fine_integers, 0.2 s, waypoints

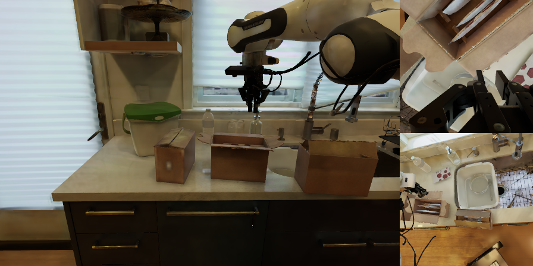R 655 -197 258, -1 -7 -100, 99 13 -2, 23. Camera 53 462 434, 79 -53 -30, -55 -83 0
65494,-19692,25793,20527,23301,-949,2251

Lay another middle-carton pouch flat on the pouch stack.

61351,-18219,26585,26322,17052,-355,2264
